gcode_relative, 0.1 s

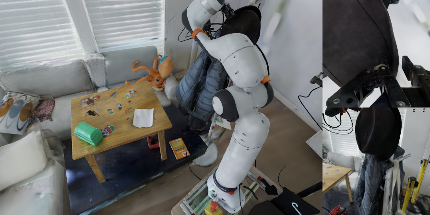R 468 -380 1100, -10 -86 -51, 85 -34 41, 27. Camera -38 477 1400, 53 -41 -74, -62 -79 0

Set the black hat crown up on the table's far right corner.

G91 G1 X0.3 Y0.2 Z0.3 A0.1 B0.2 C0.1 S0.0
